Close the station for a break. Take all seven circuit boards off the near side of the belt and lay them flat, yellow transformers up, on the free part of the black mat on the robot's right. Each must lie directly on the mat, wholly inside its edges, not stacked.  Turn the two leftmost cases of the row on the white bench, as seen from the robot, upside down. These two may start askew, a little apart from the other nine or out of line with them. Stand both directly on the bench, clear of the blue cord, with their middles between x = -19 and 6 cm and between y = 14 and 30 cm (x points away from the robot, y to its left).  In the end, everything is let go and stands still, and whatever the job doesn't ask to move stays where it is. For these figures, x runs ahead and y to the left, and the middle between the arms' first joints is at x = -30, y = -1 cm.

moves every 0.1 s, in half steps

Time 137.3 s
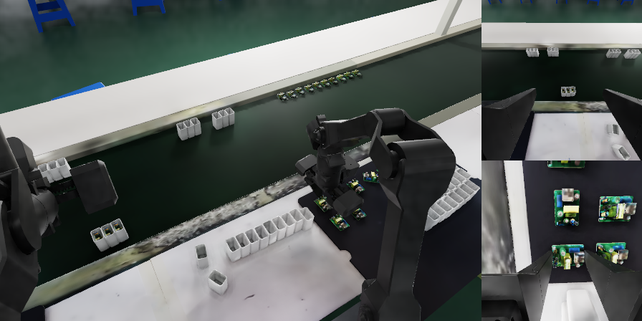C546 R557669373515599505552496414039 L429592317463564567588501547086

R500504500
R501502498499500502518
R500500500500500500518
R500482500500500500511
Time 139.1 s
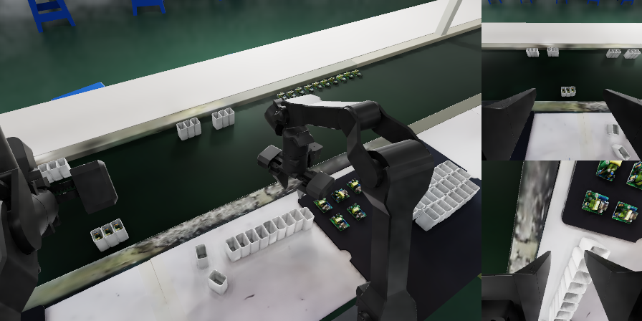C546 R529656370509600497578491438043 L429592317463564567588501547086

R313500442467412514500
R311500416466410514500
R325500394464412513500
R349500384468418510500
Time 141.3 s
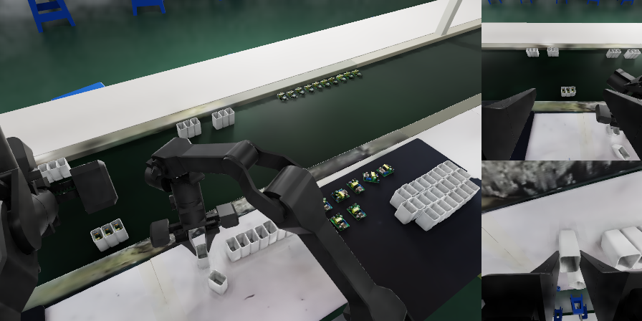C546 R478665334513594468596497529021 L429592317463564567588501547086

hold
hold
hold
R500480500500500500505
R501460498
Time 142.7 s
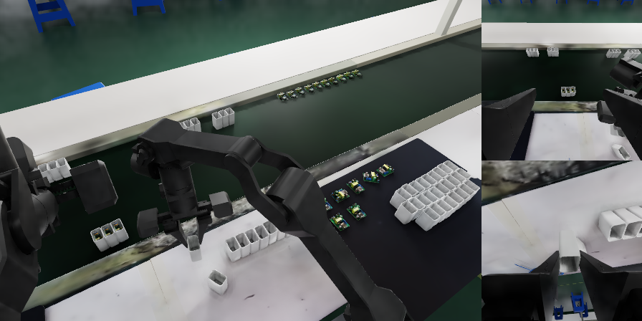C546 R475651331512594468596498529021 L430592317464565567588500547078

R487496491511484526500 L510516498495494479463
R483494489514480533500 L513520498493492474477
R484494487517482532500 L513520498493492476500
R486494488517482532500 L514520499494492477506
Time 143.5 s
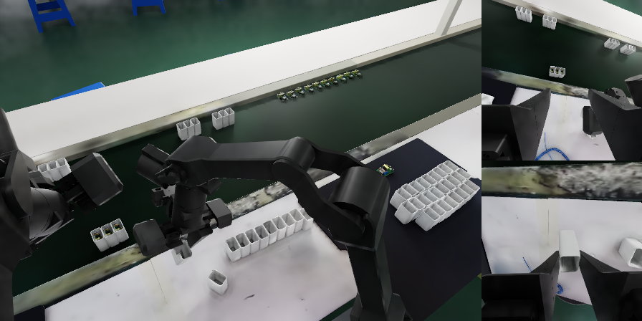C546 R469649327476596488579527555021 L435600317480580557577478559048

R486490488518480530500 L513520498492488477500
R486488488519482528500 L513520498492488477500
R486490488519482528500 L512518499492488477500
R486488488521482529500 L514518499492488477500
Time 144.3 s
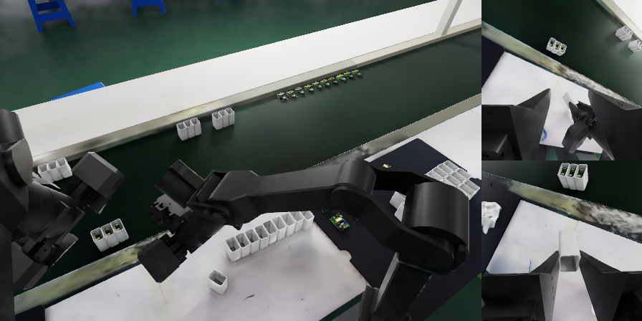C546 R463644322441581502549533581021 L440607316497590543557466575048

R488486489523482528500 L512518499491486479500
R488486489523482528500 L513520498488486480500
R488484489523484528500 L514520499488486480500
R489484490524484527500 L513518498490486481500
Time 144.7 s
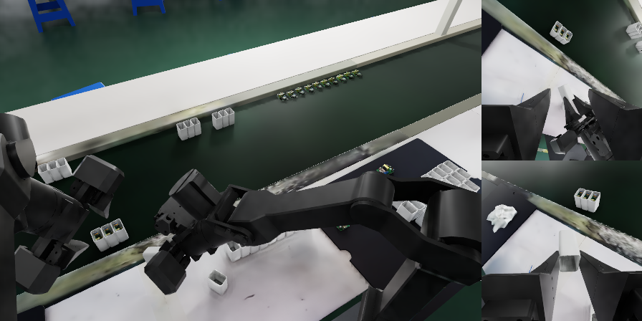C546 R461642320426567507533527591021 L442611315506593536544465583048

R489484490526484527500 L514518499490486481500
R490486493524488524500 L510516498491488484500
R490488493519490519500 L509512500491488486500
R494488494514492516500 L507510499492490489500
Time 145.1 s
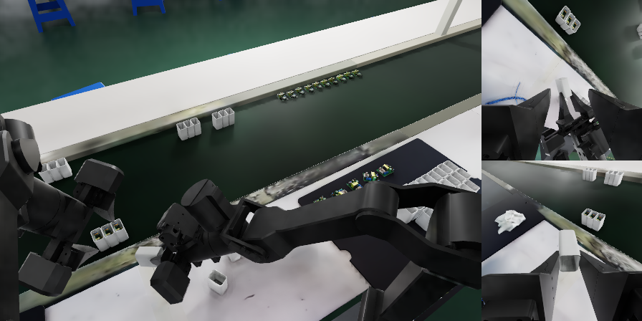C546 R459639319416554509521517596021 L444614315513594531532467588048

R496492495513494514500 L507508499493492492500
R497494494512494511500 L505508498495494493500
R496492495512494511500 L505508498495494493500
R496492495511494513500 L504508500493494492500
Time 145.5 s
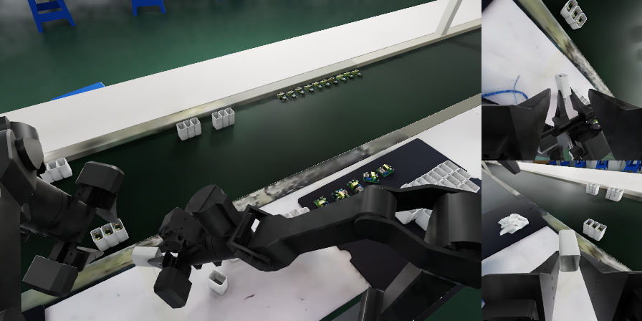C546 R458637318412546509516511598021 L446616315516595528527469591048

R496494495511494513500 L504508500493494492500
R496494495512494511500 L504508500495494493500
R496494495512496511500 L505508498495494493500
R496494495511496513500 L507508499495492493500
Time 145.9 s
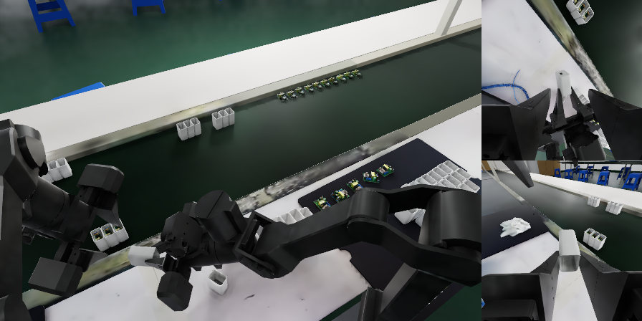C546 R456636317408538509511504599021 L447617315520595524521471594048

R496494495511496513500 L507508499493492492500
R497496496508496506500 L504506500496496495500
R497496496508496506500 L503504499497498496500
R497496496509496509500 L504506500496496495500
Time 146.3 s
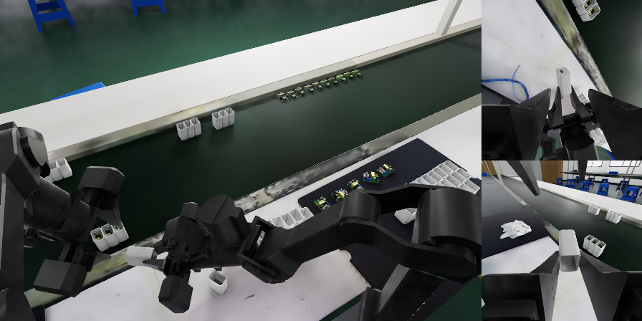C546 R456635317405531509509498600021 L447618315523595522517474595048

R499496497508498506500 L504506502496496495500
R499498497508498506500 L504506500496496495500
R497494496509496509500 L504506500497494494500
R497496496507496508500 L503504499496494495500
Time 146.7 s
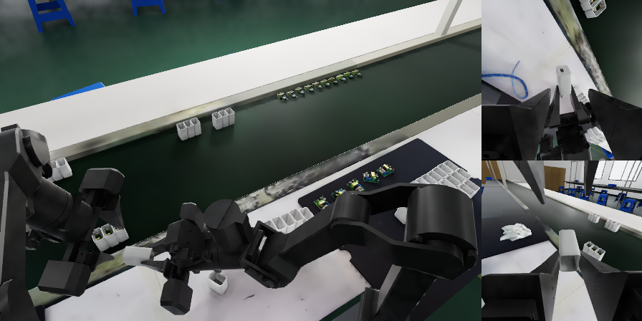C546 R455634316404525508507493600021 L448620315525595520512476596048

R497496496508498506500 L503506499496496495500
R496496495510498507500 L504506500496496495500
R497496496508498506500 L503504499497496496500
R499496497507498508500 L504506500496496495500
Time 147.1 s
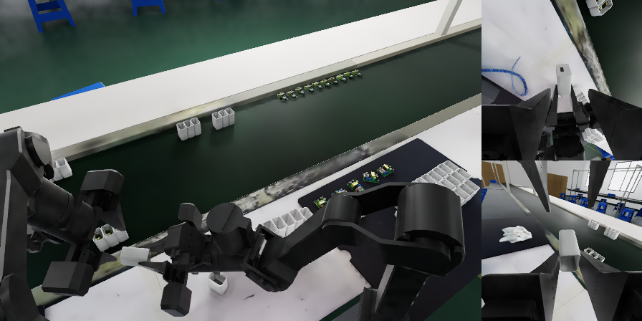C546 R454633315402520508506488599021 L449621315527594518509479597048

R499496497509496509500 L505508498494494494500
R498496499508498506500 L503504499496496495500
hold
hold
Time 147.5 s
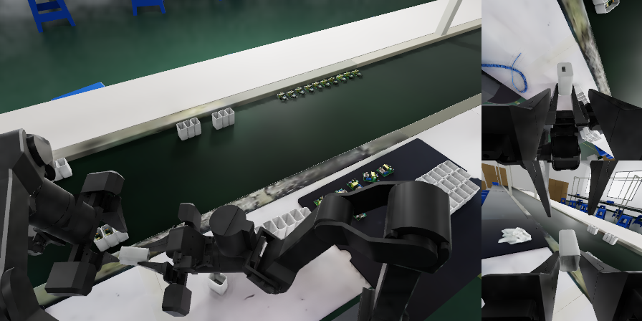C546 R454632315402516507505484599021 L449621314529594517506481598048

hold
hold
R499492497503500504500
R498484495502500508500
R498482495502500508500
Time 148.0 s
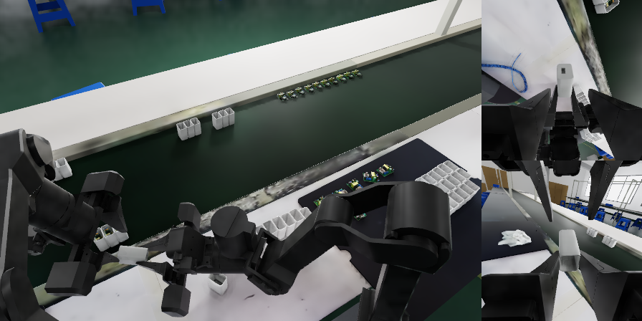C546 R454630314401513508505483598021 L449621314529594517506481598048

R498482495502500508500
R499484497503500506500
R499486497503500506500
R498490499
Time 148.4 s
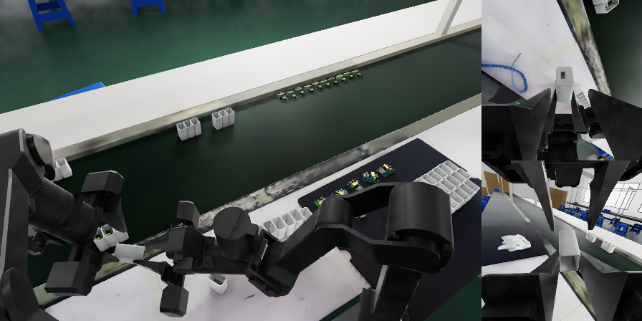C546 R453627314401508508506482598021 L449621314529594517506481598048

R500488500502500505500
R500488500
R500490500502500505500
R499492502
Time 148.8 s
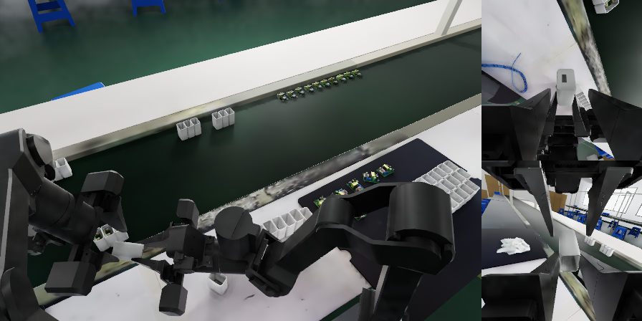C546 R453625314400505508507481598021 L449621314529594517506481598048

R500490500503500504500
R500492500503500504500
R500488500502500505500
R500490500502500505500
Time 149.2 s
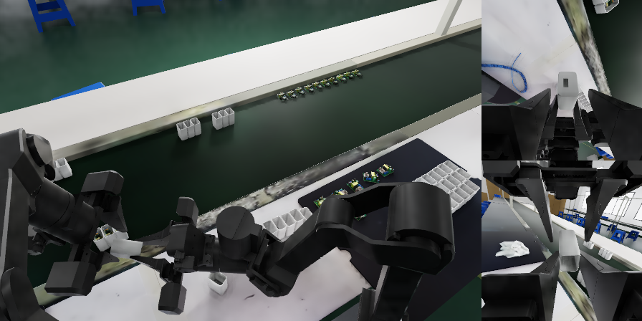C546 R453623314400502508507480598021 L449621314529594517506481598048

R498492499 L500500500500500500489
R498492499503500504500 L502500501500500500489
R500492500
R499492502503500504500
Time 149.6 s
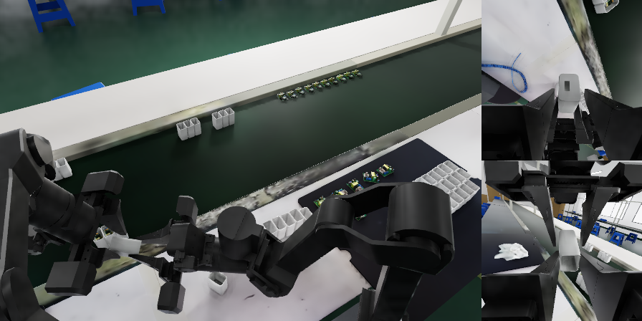C546 R453622314400500508508479597021 L450621314529594517506481598037

R499494502 L500500500500500500479
L500500500500500500479
L498500499500500500492
hold
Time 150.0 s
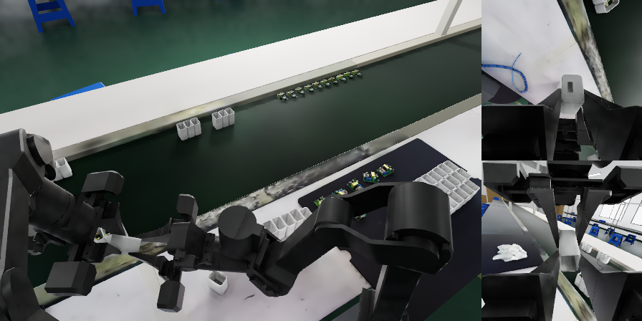C546 R453621314400499508508478597021 L450621314529594517506481598021

hold
hold
L500500500500500500506
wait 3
R500500500498500499526
R500496500500500500526
R501498498500500500516
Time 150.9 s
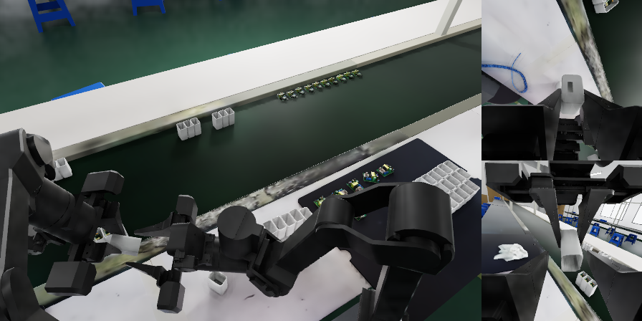C546 R453621314400499508508478597048 L450621314529594517506481598021

R500498500
R509492500
R522486501
R527486501
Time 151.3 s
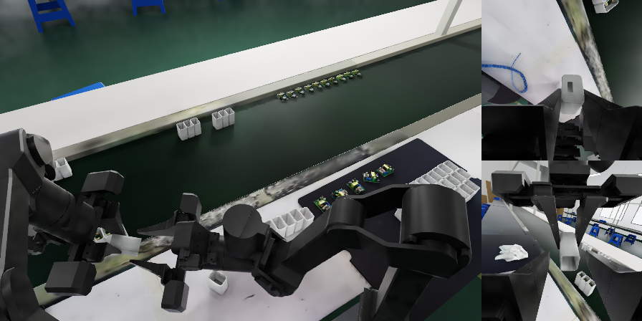C546 R456620314400499508508478597047 L450621314529594517506481598021

R522490498
R538478493498502487500
R558466488498506474500
R570464487497506467507
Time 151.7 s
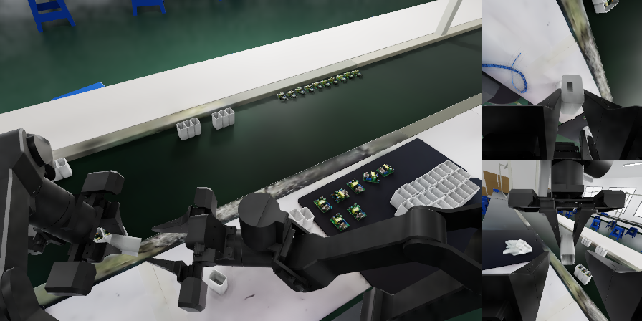C546 R464614312401511510507479597048 L450621314529594517506481598021

R571462486497506467507
R570458487497508467505
R571460486498508465500
R542476493500504479500
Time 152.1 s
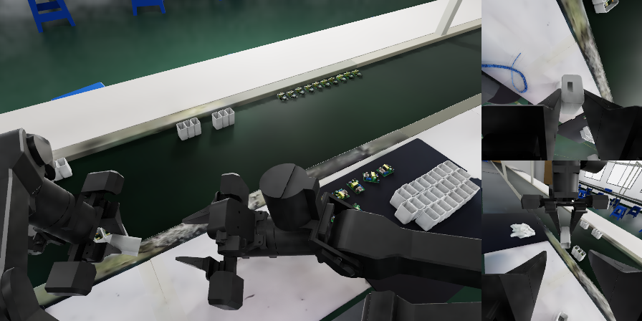C546 R478607309406533513507479597055 L450621314529594517506481598021

R514490499
hold
hold
L499502502
L495506504504502502500
